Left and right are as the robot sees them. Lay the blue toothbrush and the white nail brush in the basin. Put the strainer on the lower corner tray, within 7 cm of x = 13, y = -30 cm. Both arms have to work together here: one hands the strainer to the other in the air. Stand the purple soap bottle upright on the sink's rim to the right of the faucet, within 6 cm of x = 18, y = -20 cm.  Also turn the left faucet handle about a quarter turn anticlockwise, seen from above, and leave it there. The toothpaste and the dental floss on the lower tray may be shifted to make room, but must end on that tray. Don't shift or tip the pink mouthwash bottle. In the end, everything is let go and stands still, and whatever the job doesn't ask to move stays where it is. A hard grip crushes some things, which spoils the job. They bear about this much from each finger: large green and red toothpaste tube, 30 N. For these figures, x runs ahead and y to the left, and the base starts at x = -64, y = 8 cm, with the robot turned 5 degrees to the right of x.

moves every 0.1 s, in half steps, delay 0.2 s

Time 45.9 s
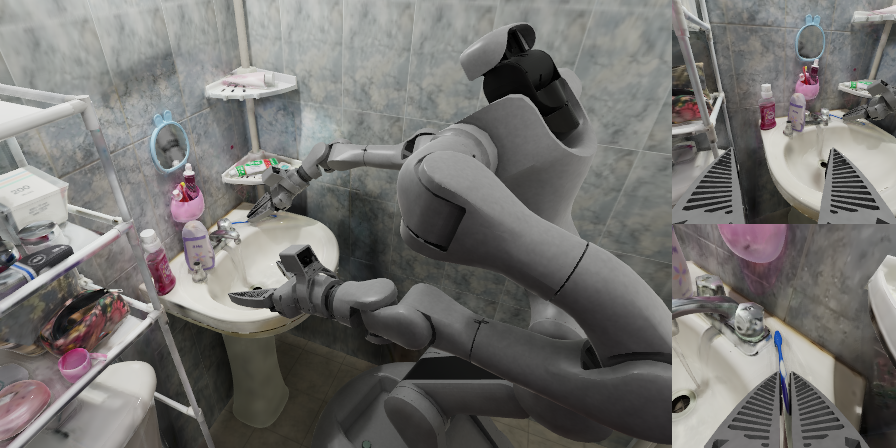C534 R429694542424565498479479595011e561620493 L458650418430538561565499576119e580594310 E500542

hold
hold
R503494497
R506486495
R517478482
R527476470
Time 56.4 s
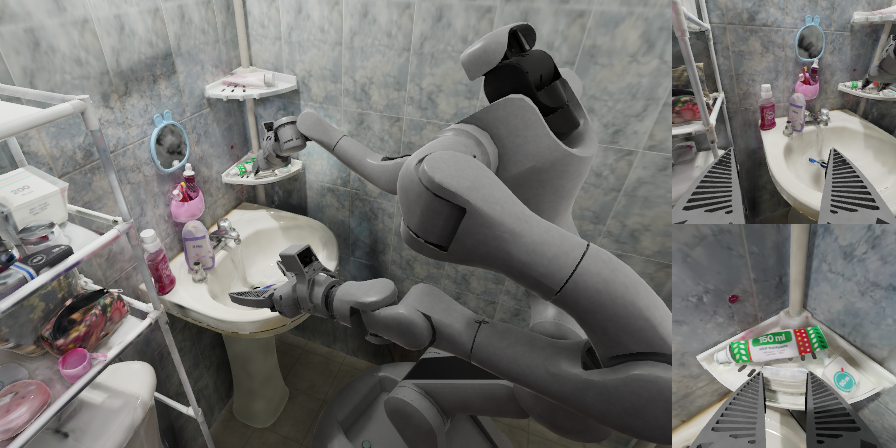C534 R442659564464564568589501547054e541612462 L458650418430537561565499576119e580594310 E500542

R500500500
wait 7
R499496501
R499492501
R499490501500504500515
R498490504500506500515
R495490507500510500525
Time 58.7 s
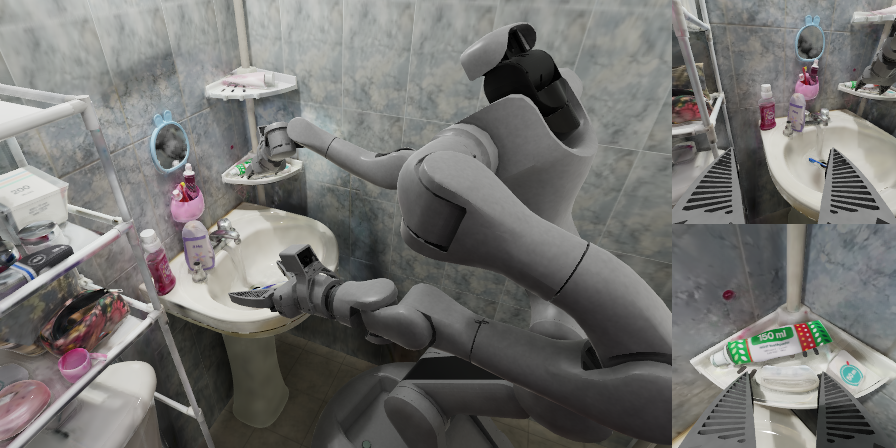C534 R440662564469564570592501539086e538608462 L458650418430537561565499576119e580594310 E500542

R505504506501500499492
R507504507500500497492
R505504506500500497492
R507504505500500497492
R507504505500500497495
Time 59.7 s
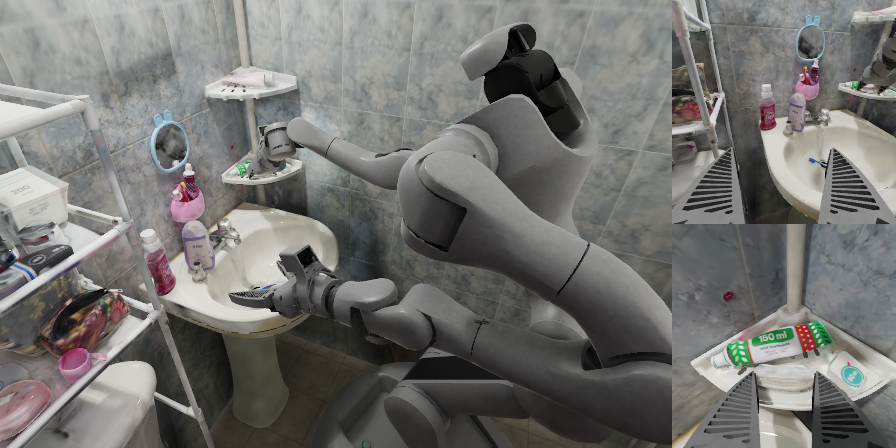C534 R440662564469564571592502539073e538608462 L458650418430537561565499576119e580594310 E500542

R507504505
R505504503
R504504504
R505504506
R505504503
R505504503
R505498503500498497500
R507492502500496497500
R508484490501488499500
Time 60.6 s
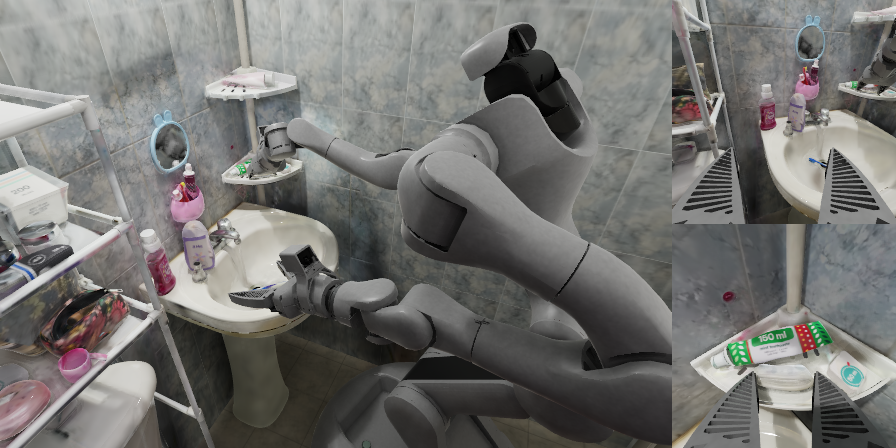C534 R440662564469564571592501539073e539609462 L459650418430537561565499576119e580594310 E500542

R508478479501482501500
R516486464504476502500
R521492454508470503500
R530518438505466503500
R539536427504466502500
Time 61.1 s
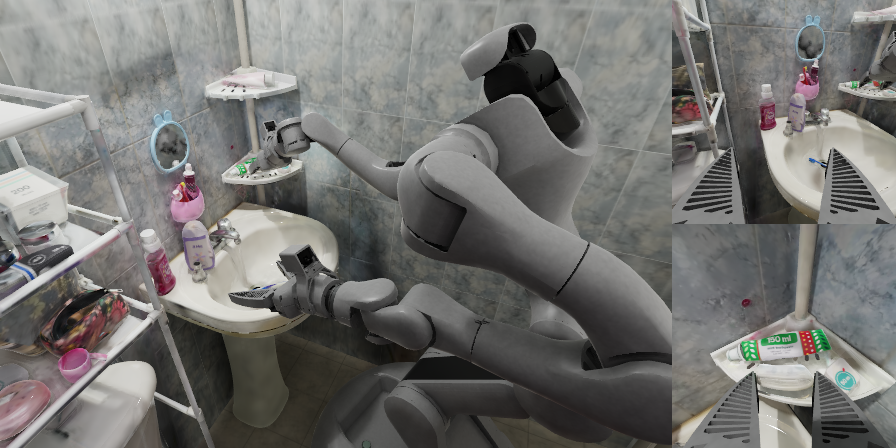C534 R442656559458561568585501553073e546618460 L458650418430537561565499576119e580594310 E500542

R546558413503466500500
R549572402501464499500
R542590406499466496500
R532600412497468494500
R511608426496472493500
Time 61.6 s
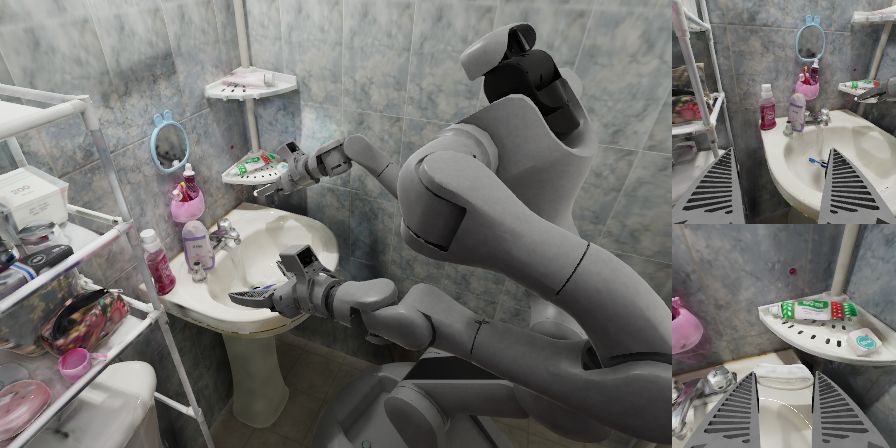C534 R450666537437558552564501577073e570638459 L458650418430537561565499576119e580594310 E500542

R498616435496474490500
R489620440495476488500e529504536
R487620444495476488500e515500535
R477608462496478490500
R469602471496480490500
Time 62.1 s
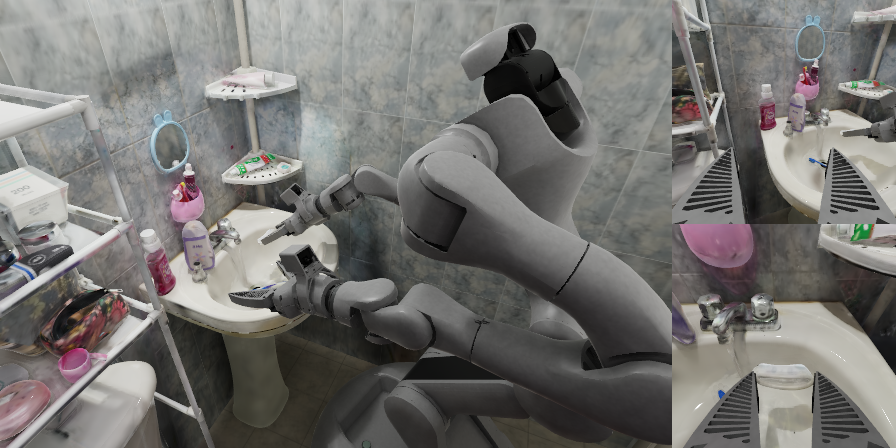C534 R450696516431565532542500591073e584643463 L458650418430537561565499576119e580594310 E500542

R463590485499486493500
R459580496500490494500
R463560498500494497500
R469542504501496499500
R476524503
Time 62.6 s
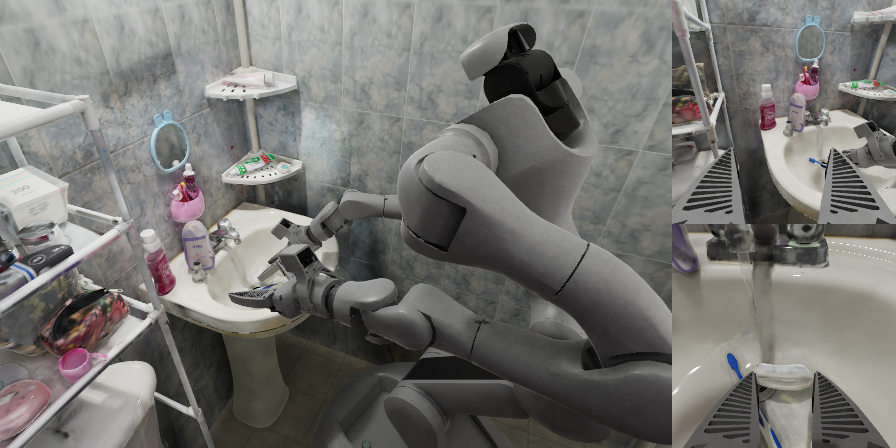C534 R444724507434572519529501596073e578640467 L458650418430537561565499576119e580594310 E500542

R483508505
R488498505501500501519
R493494504501500501519
R493492504501500501512
R494494505
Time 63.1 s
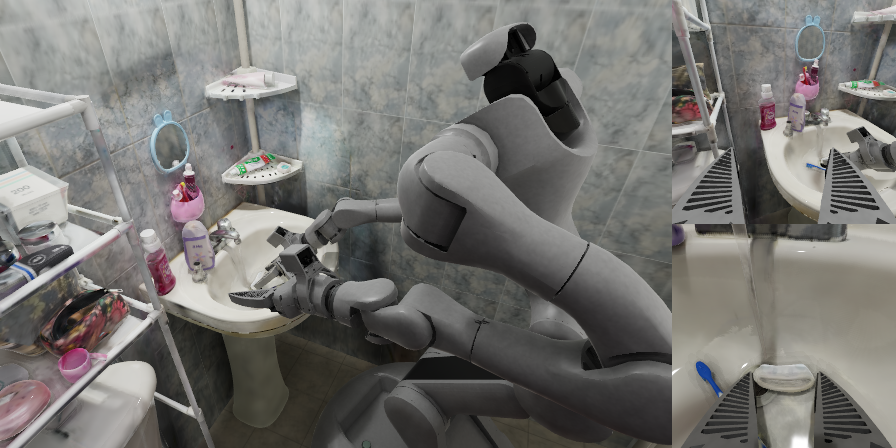C534 R441730507434573519528501596084e573638467 L458650418430537561565499576119e580594310 E500542

R494494505
R494494505
R494494505
R496496504
hold
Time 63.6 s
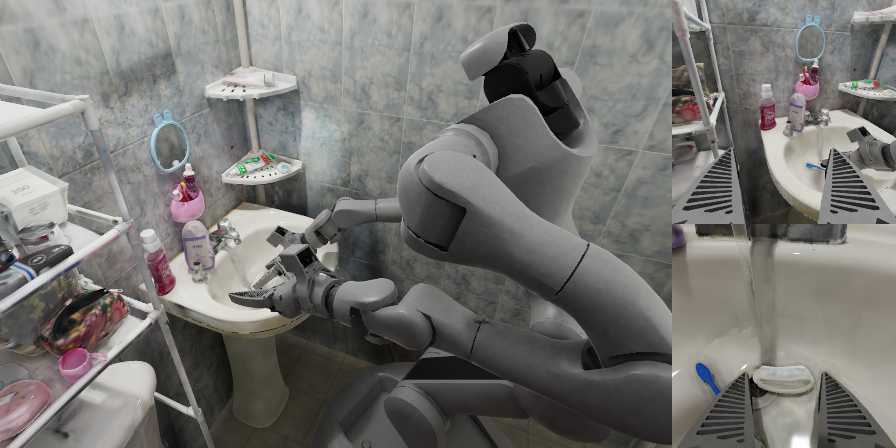C534 R441729507434573519528500596091e573638467 L458650418430537561565499576119e580594310 E500542

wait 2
R506488497500498503500
R512474492501496504500
R529458482501492507500
R540440475500488508500
R536424462499482511500
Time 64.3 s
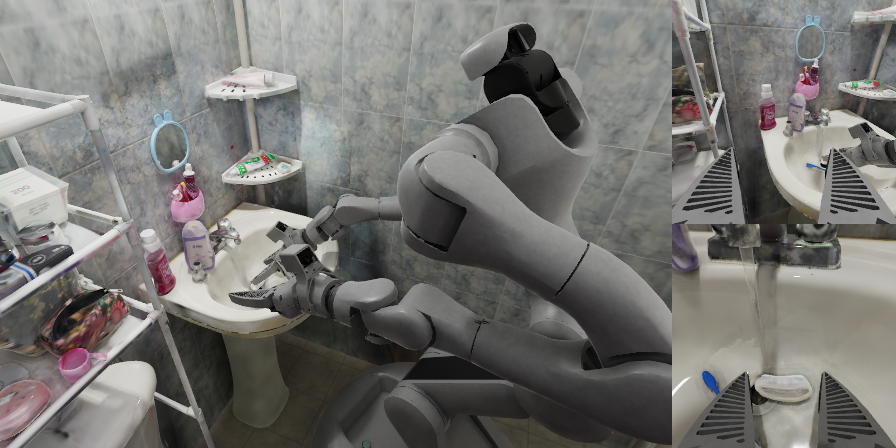C534 R440722507430569519525500597091e577639468 L458650418430537561565499576119e580594310 E500542

R528414456501478516500
R516406448500474518496
R506402444500470521500
R483402451499472523495
R468412459499474520500
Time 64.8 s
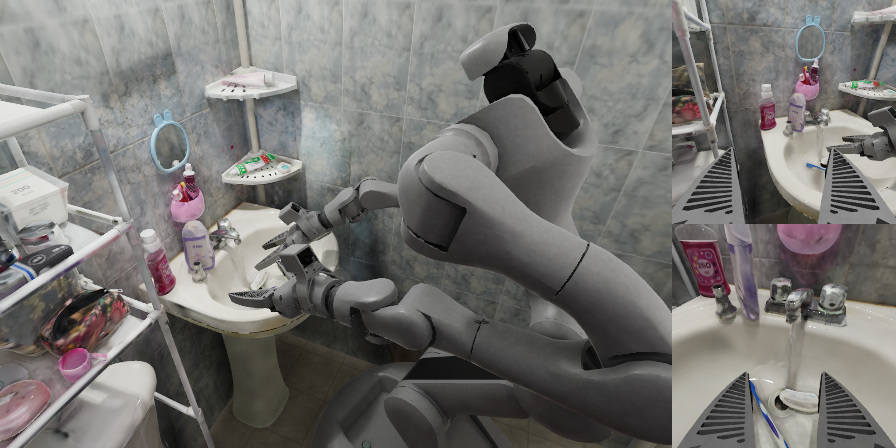C534 R444698497418557505506501600088e593642475 L458650418430537561565499576119e580594310 E500542

R442422471500480518500e468492512
R423430483499486517500e445492504
R417442488498488515500
R418446493498490515500
R438462497498494510500
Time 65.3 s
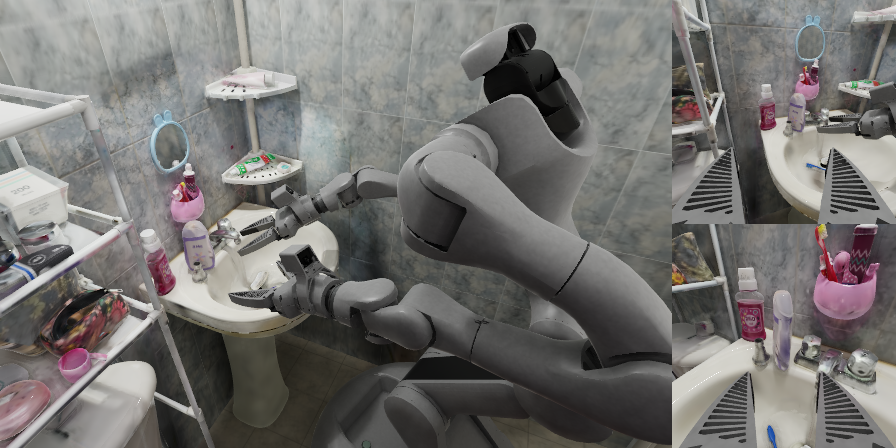C534 R431678489411543488487501599085e591640480 L458650418430537561565499576119e580594310 E500542

R458474495500496506500
R479486497
R493496498
hold
R500502497
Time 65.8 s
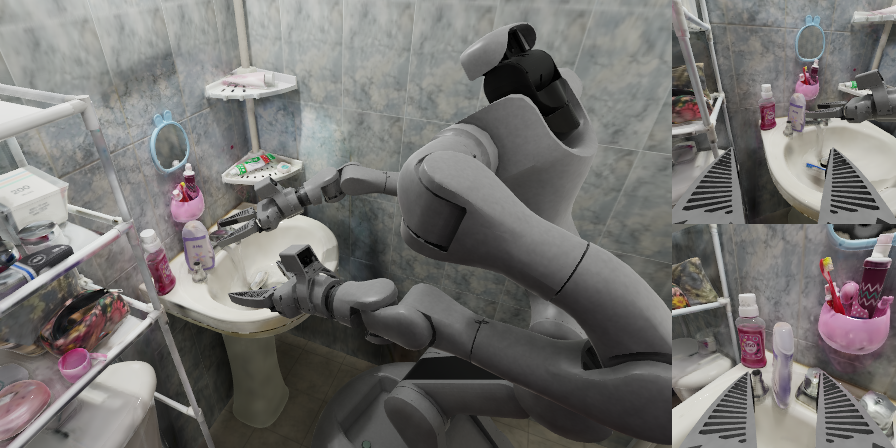C534 R420671488408537484483501599085e580637481 L458650418430537561565499576119e580594310 E500542

R500502497
R500502497
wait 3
R489504497
R478506493
R459506491499500501493
R445506487500502503493
R443504487501502501488
R447502489500500500491
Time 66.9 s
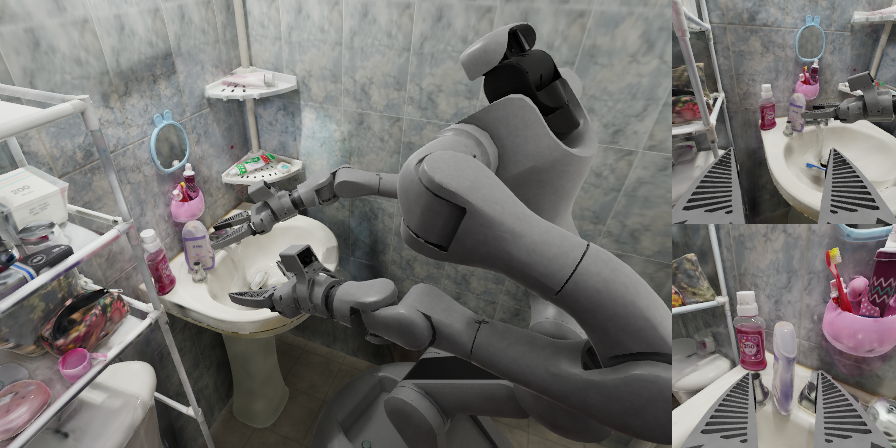C534 R414673486409537484483501599079e575636479 L458650418430537561565499576119e580594310 E500542

R454498493499500501487
R459496494500500503491
R471498494501500501493
R479498497
R489498499500500500486
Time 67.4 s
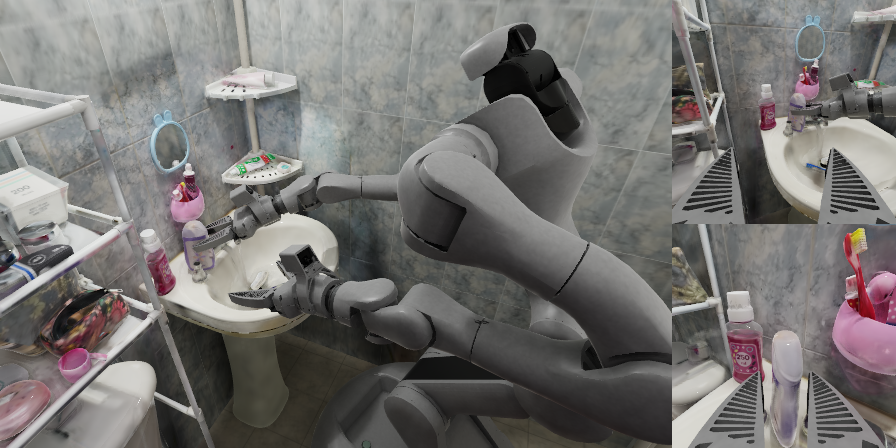C534 R403674484408537484483501599058e564631476 L458650418430537561565499576119e580594310 E500542

R494498500500500500486
R497500500500500500486
R500502500500500500486
R500500500500500500486
R500500500500500500486
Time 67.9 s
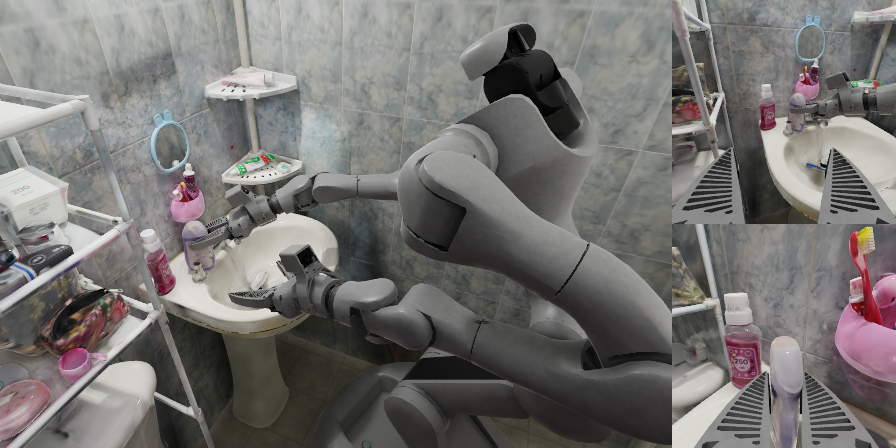C534 R401674483408537484483501599039e561630475 L458650418430537561565499576119e580594310 E500542

R500502500500500500486
R500502500500500500493
R501500501500500500493
R501500501500500500493
hold
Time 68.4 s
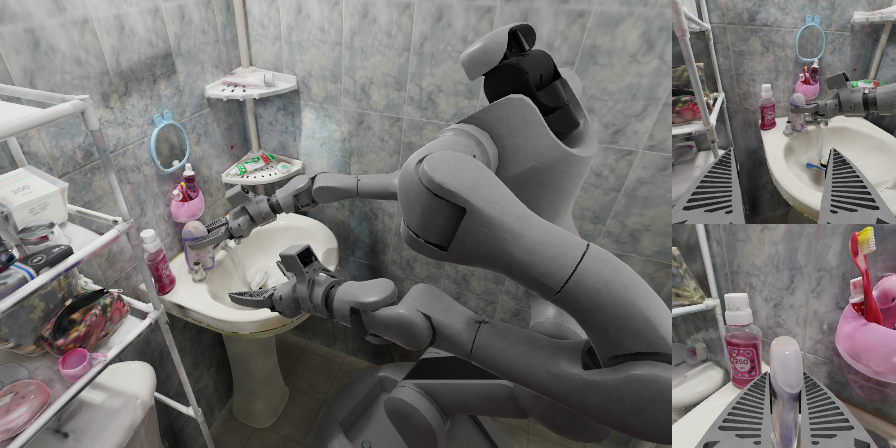C534 R401674483408536484483501599037e562630475 L458650418430537561565499576119e580594310 E500542

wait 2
R501494499
R503484500
R518466508499504499490
R532450514499508499490
R560442522497512500490
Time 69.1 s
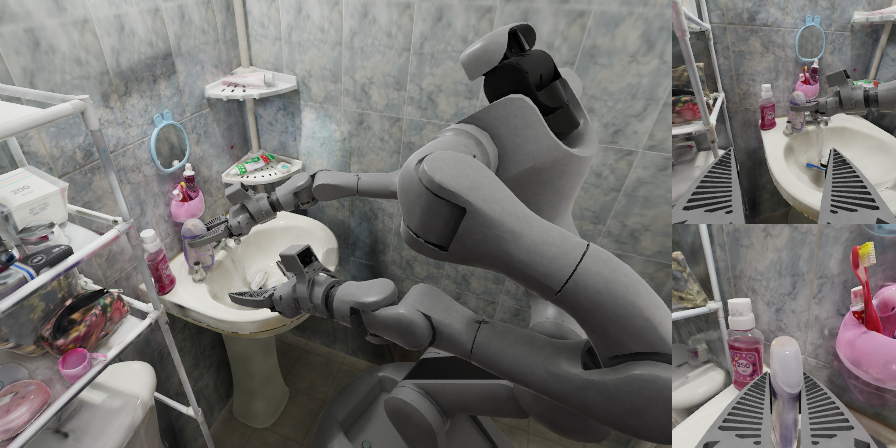C534 R401670483408536484483500599037e563631476 L458650418430537561565499576119e580594310 E500542

R583442533499518499490 Le489498491
R593460553499524499490 L497504503e486506491
R594476569497528497490 L494506505
R586500592497532497490 L475520523
R574512606497532497490 L458532540
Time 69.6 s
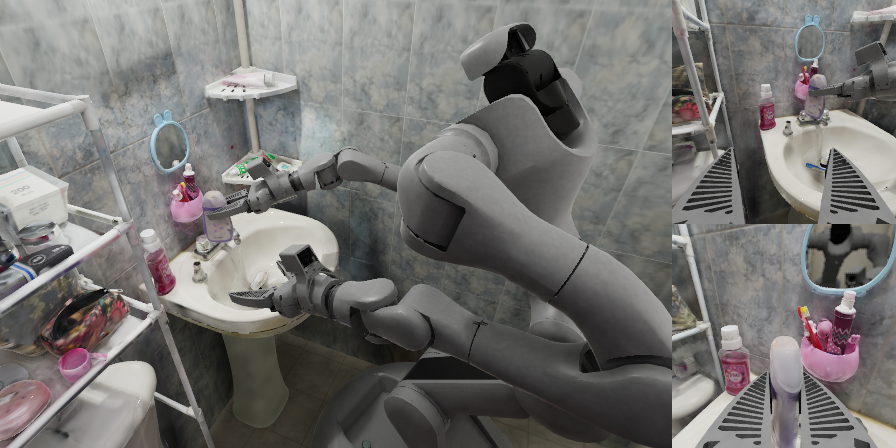C534 R418654495406535500500500600037e578637477 L458650419430537561565499576119e577597309 E500542

R554530610497530497490e523514474 L440542562500502503488
R537536607499526499490e507508478 L428548573498504504488
R514548600499522499490 L422550578500504503489
R497548602497518500490 L421546579501502504494
R479542584499512501490 L421548579501502504490
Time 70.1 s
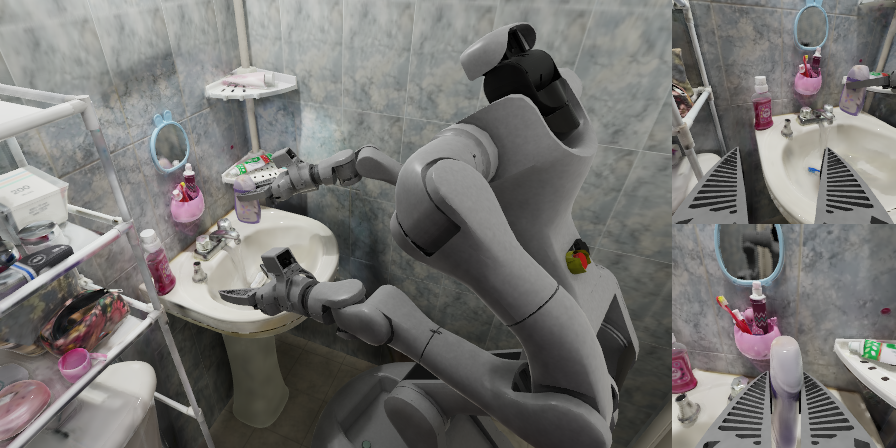C534 R432658523410537524526500597037e585641474 L446662431431538561566499575104e564618316 E500542

R464534567501508501490 L421548577500502503493
R457532539 L421548577498502504490
R455526524 L421548577498502504493
R467518514 L422544575501502504490
R481514509 L425540572501502504493
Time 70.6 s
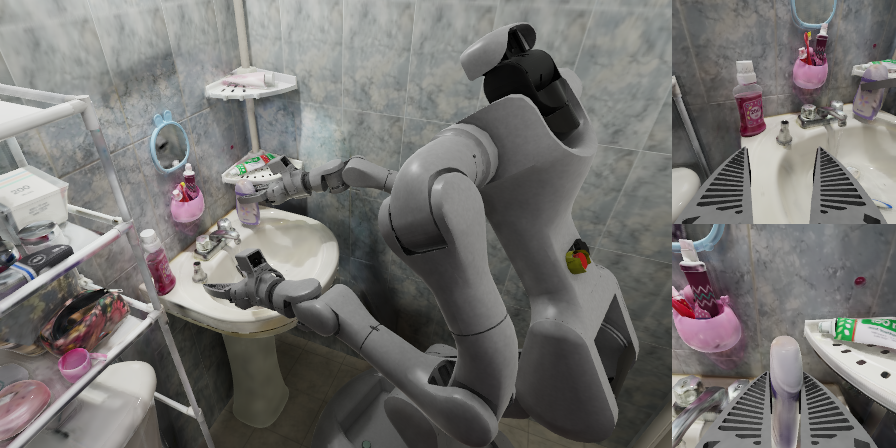C534 R426671540413538531534501594037e577638475 L428677450432538563568501573086e544637332 E500542

R490508504 L443526554
R493504501 L461512538
R497502500 L481504520
L491498508
L497498503
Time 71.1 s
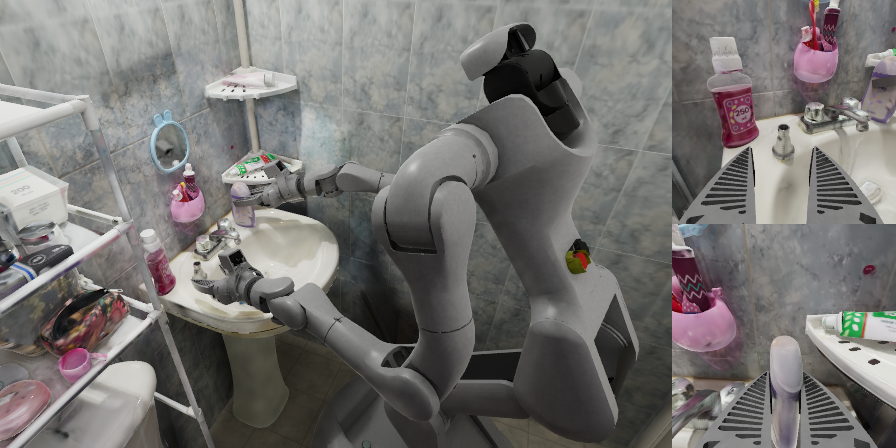C534 R423674541412537531534501594037e574636475 L415685462432537563569501573077e530643343 E500542

hold
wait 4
R499502501500500500526
R499502501500500500526
R499498501500500500516
R499496501
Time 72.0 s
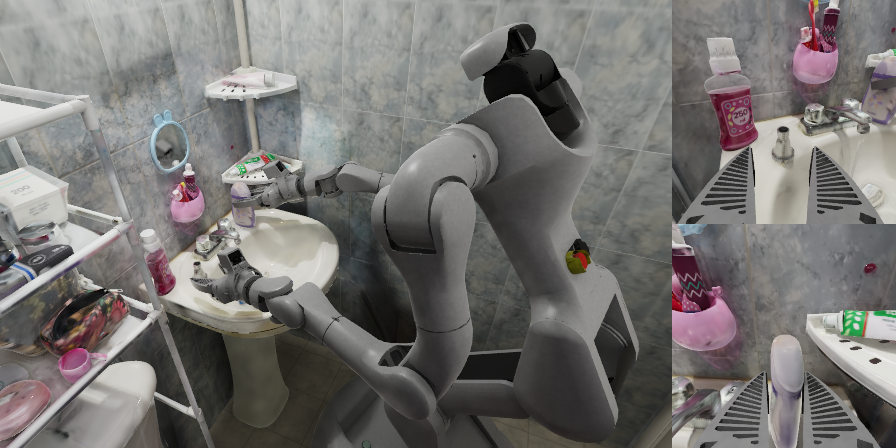C534 R423675541412537531534501594052e573636475 L415685463432536564569502573077e529643344 E500542

hold
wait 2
R501498499 L499500501
R504498499 L497502503
R532496490 L488510511499502501496
R559498482 L479518519
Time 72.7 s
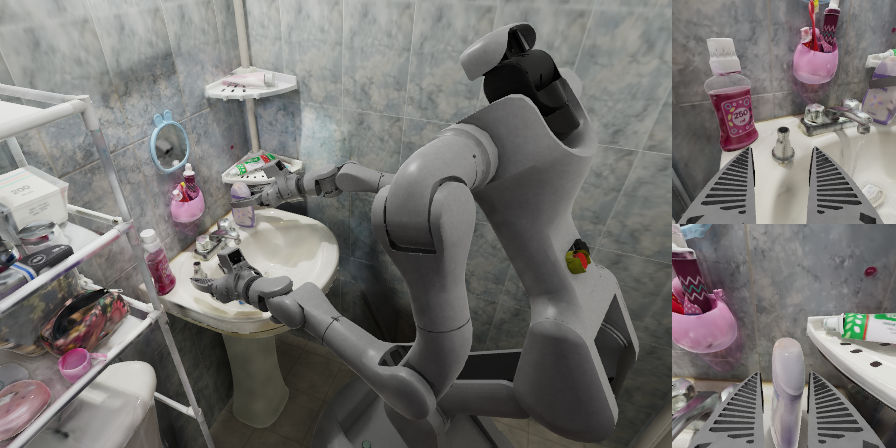C534 R422673541412536531533501594060e575637475 L414685463432536564569502573077e528643345 E500542

R578498467 L473520527500502500495
R586496458496498496500 L473522533
R568492426496484490495 L476518530501502501494
R549490402498474486495 L479512524500502503495
R534480389498468483492 L483510520500502500493
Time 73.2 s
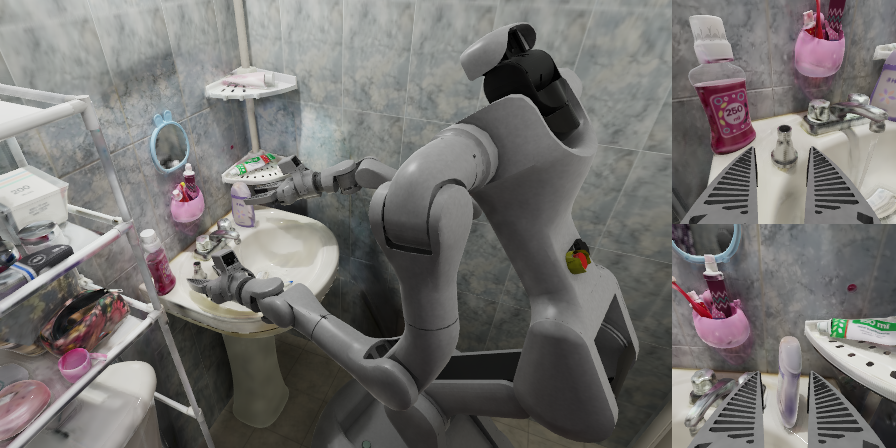C534 R436667533411537529531500595059e587641474 L409690468432536564569503572068e523644349 E500542

R528478381497466481495 L485508519500500500495
R522470384498464483492 L489506515
R520466385499464484494 L491504511
R517472415501474489495e483484529 L496502504
R512478438499480493500 L500500503
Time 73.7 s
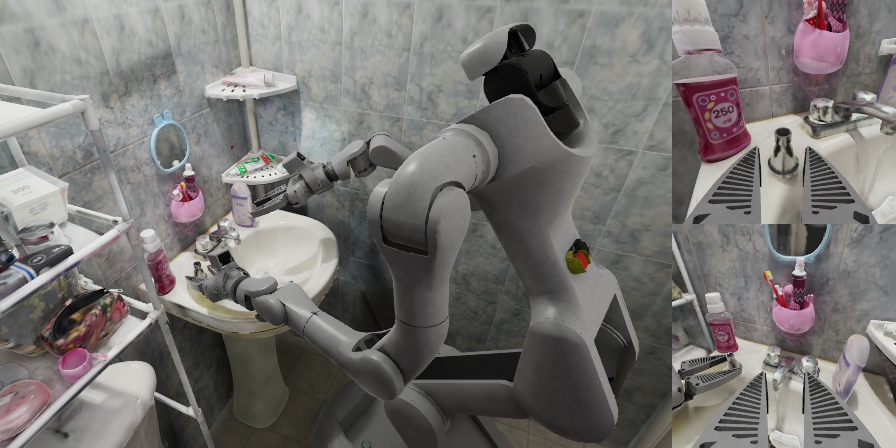C534 R443661503413550501501500600046e592640481 L405693472432536564569504572059e518645353 E500542

R507492466497490494500 L501500501501500499495
R503500492 L501500501501500499495
R502504496 L501500501501500499492
R503504497 L501500501500500500492
R503504497 L500500500500500500492
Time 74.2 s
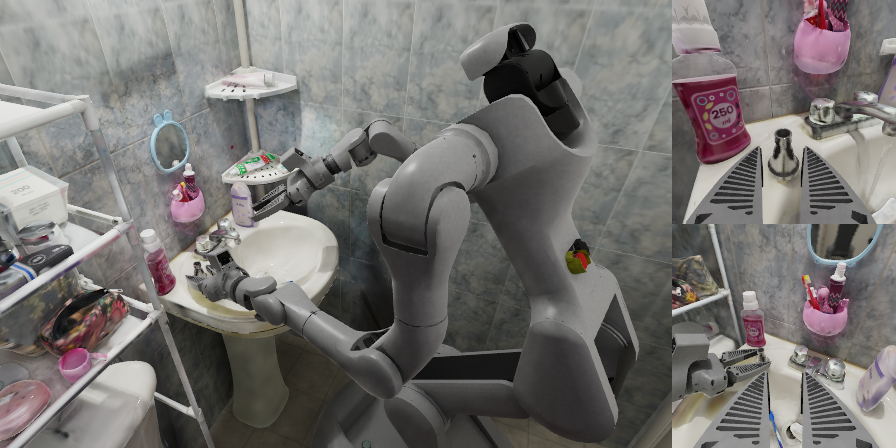C534 R445657493416554491490500599042e589637485 L404693473432536564569504572052e518645354 E500542

R503504497 L500500500500500500492
L500500500500500500492
L500500500500500500492
L500500500500500500492
L500500500500500500495
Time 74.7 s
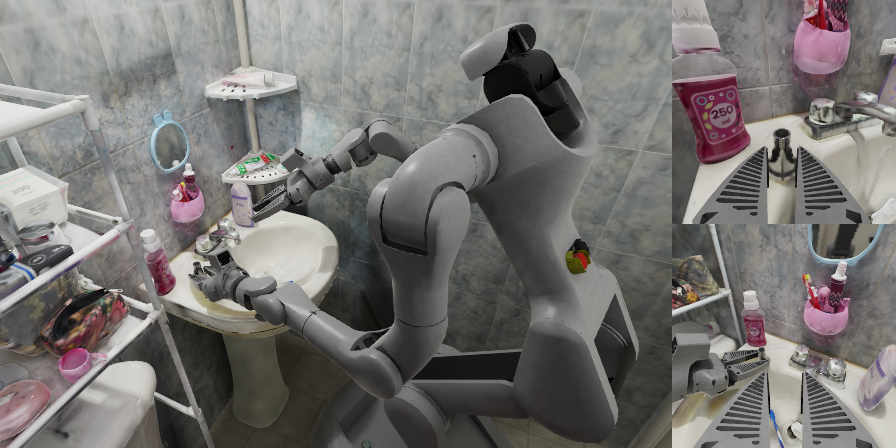C534 R445657492416554491490501599042e589637485 L405693473432536564569504572037e518645354 E500542

L500500500500500500495
L500500500500500500506
hold
hold
hold
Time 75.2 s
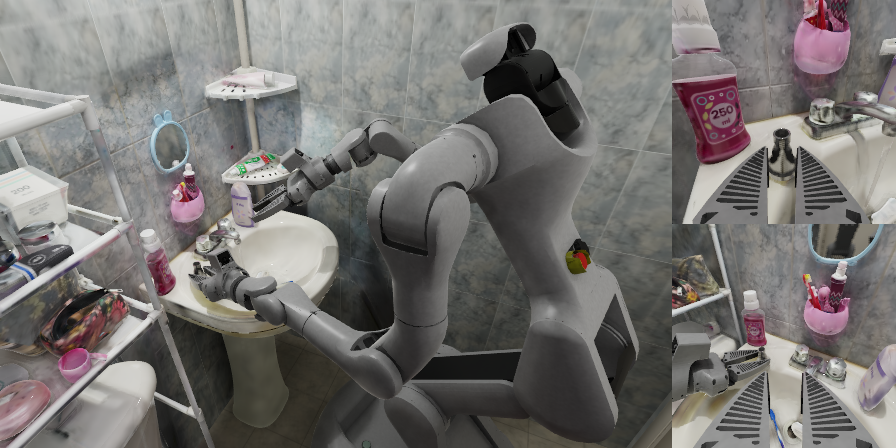C534 R445657492416554491490501599042e589637485 L404693473432536564569504572037e518645354 E500542

L501490499
L503482500
L517472501499508499500
L532462503500514497500
L552460510500526497500
L569466516499538499500
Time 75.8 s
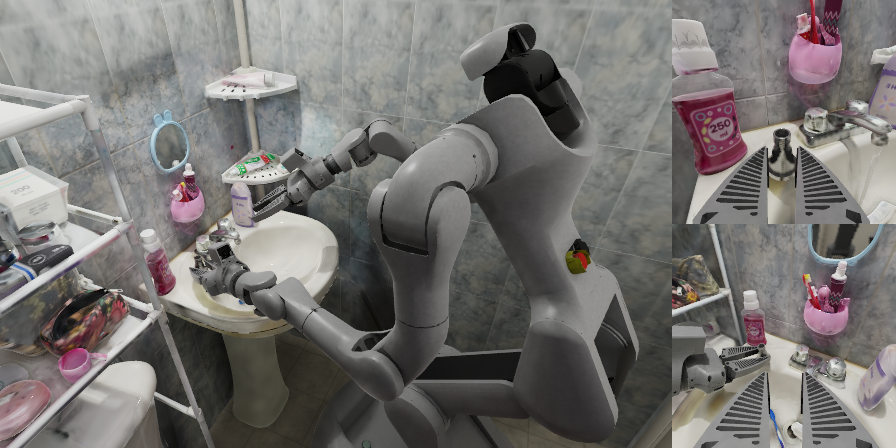C534 R445657492416554491490501599042e589637485 L407687474434535567572503569037e518644351 E500542

L576468518499544499500
L580470520497546497500
L571474528497544497500
L560476537499542499500
L540482550499536501500
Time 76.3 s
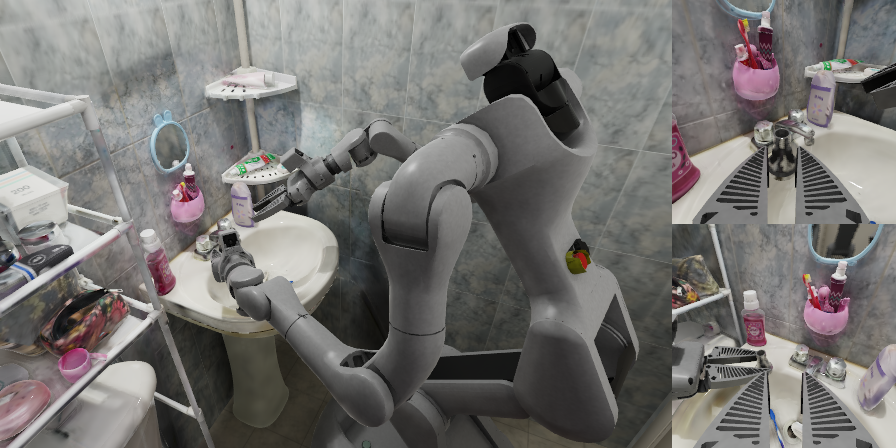C534 R445657492416554491490501599042e589637485 L426677480463536586592500539037e511640341 E500542

L527484559499530501500
L509486549500520500500
L501490534501514501500
L500496518501508501500
L497498505
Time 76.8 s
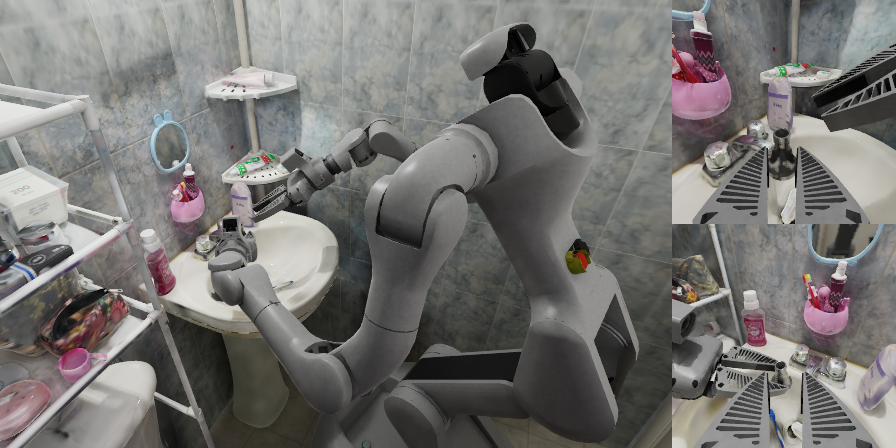C534 R445657492416554491490501599042e589637485 L436673492487536592599500514037e497636344 E500542

hold
hold
hold
R486508499
R475516499
R455520503501498501495
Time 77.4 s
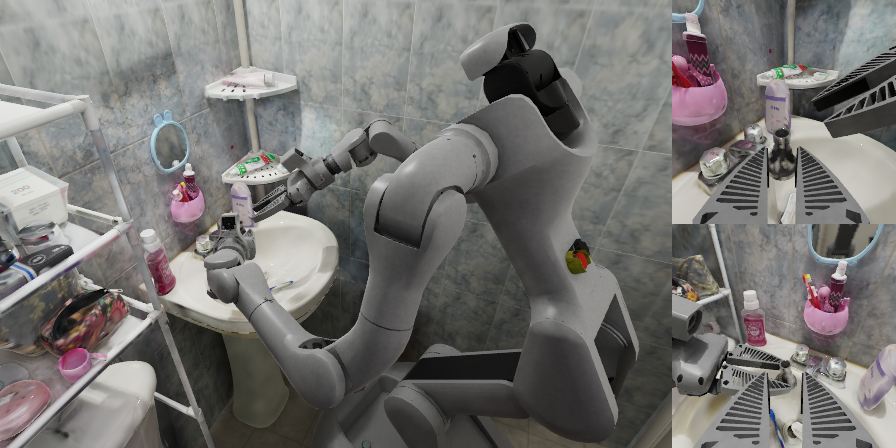C534 R445658492417554491490501599042e589637485 L435673493489536593599501511037e495635345 E500542

R443524505503500503495
R447518504503500503495
R456512502
R467506503
R474502501
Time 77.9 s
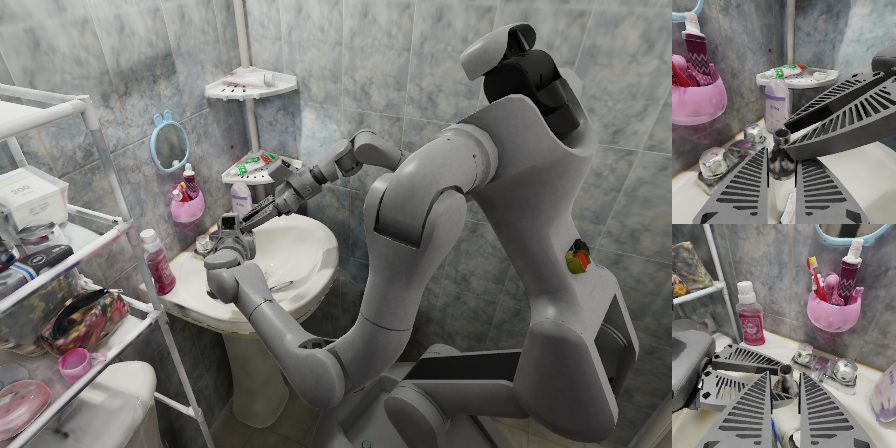C534 R436666491417555490489501599035e584637484 L435673493489536593599500511037e495635345 E500542

R483496502503500503495
R490492501501500501495
R493492501501500501489
R496494504501500501489
R496496504501500501489
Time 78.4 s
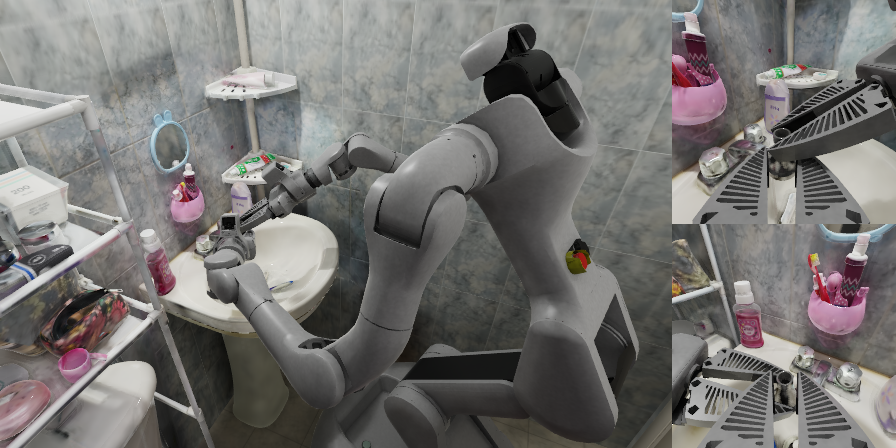C534 R433667491417554490489501599027e581636484 L435673493489536593599500511037e495635345 E500542

R496496504501500501489
R496496504501500501489
R497498503501500501495
R497498503501500501495
R497498503501500501495
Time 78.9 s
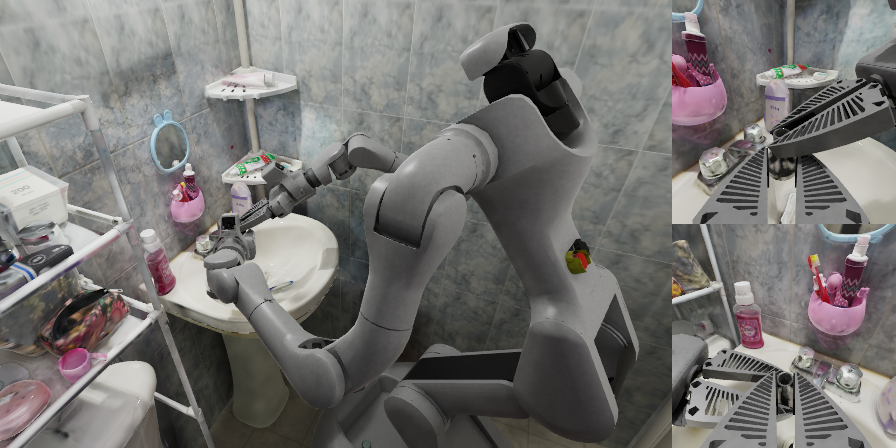C534 R432667491416554490489501599020e581636484 L435673494489536593599500511037e495635345 E500542

R497498503501500501505
R497498503
R497498503
R497498503
R497498503
R497498503
R497498503
R497498503 L500500500500500500530
R497498503 L500500500500500500530
L500502500500500500516
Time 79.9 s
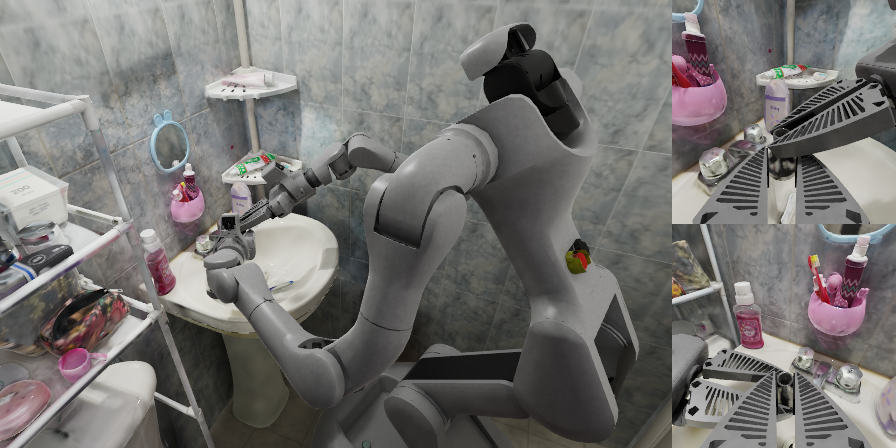C534 R432666491416554490489501599020e581636484 L435673494489536593599500511043e495635345 E500542

L500502500
L501502499
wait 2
R501500504 L500500497
R503498506 L502500496
R507490526500500503500 L501498483
R513482545498502507500 L499496469499500501500
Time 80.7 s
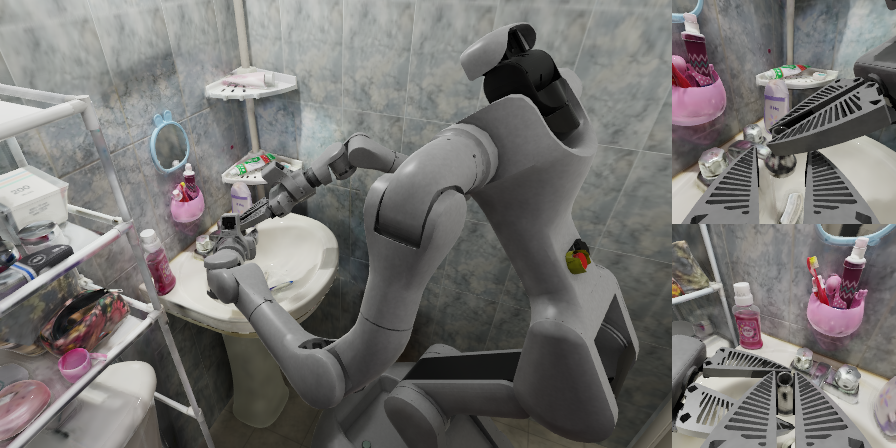C534 R432666492416554491489500599020e582636484 L436673493490536593599501511065e495635345 E500542

R527472572501508510500 L493500466490504507500
R538470584501514510500 L489504470485510511500
R549462599501524510500 L474504483479514519500
R554458605502530511500 L463506498473518524500
R554466605501532507500 L456504505470520527500
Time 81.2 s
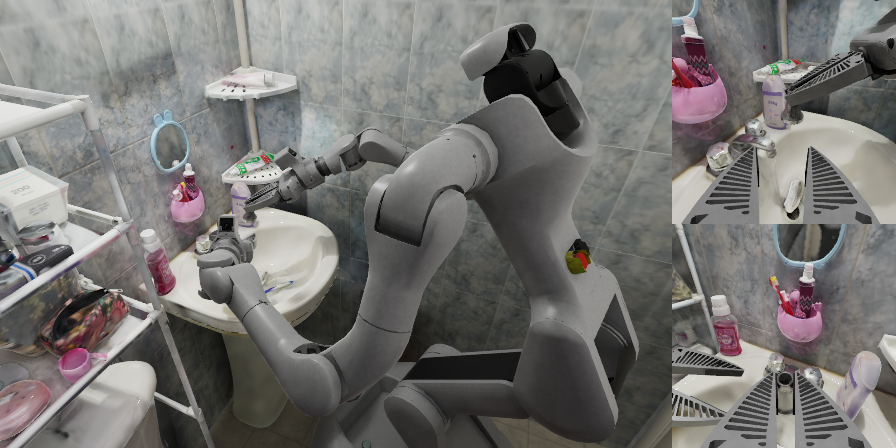C534 R438658510412547499498498600020e589636487 L435672487493542591600506505065e492631342 E500542

R548472605500532506500 L449498506472518528500
R526480603499528501500 L446494506472518528500
R509490602496526496500 L446496506472518528500
R493488606496524493500e428478516 L444492507473518527500
R479486599495520491500 L446490508473518527500
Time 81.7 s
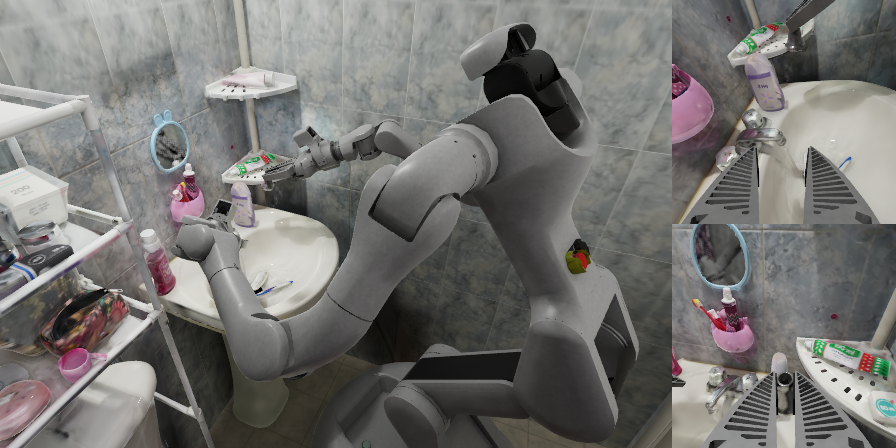C534 R448649540413542525526496596021e591638485 L429676489498563578595526481065e474619349 E500542

R474490585495516488500 L444486510474518528500
R473490575496512490500 L446484511474518528500
R474496558496508493500 L444486515479516524500
R478500550497506494500 L442486520485514519500
R483504532 L445492523492508512500
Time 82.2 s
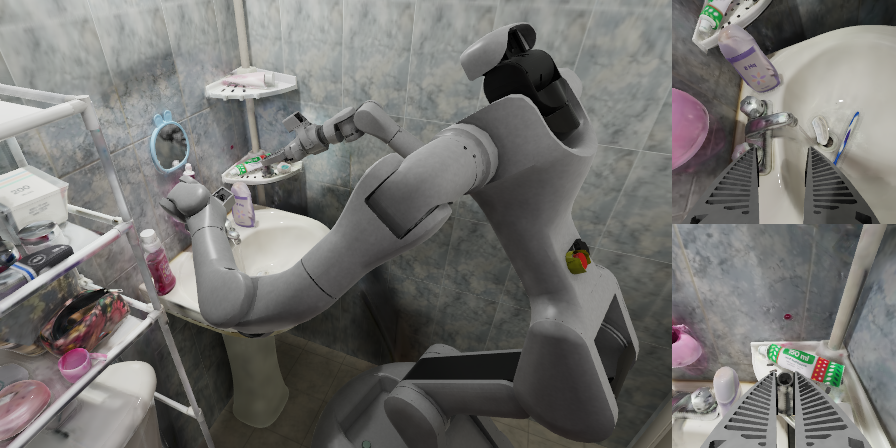C534 R444649562421550536540497592021e575630490 L420679490494580560582538457065e461606362 E500542

R487502522 L446494524498504507500e481464541
R494506511 L461498519e486468532
R498508504 L462488515
R499506499 L480492510
R500508497 L494496508
